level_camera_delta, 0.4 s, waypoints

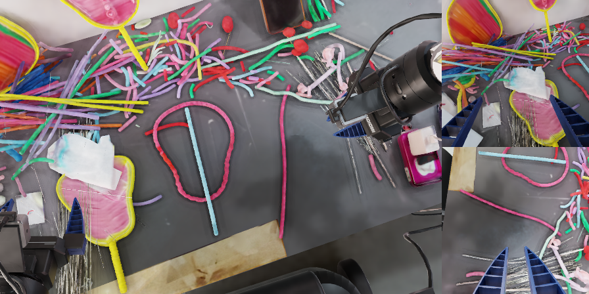R 209 889 186, -45 88 -17, -37 -1 93, 24. L -296 851 37, -1 58 81, 100 0 2, 102. Camera 1002, 0 99 16, 100 0 0

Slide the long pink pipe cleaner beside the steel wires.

R459523481516426481501
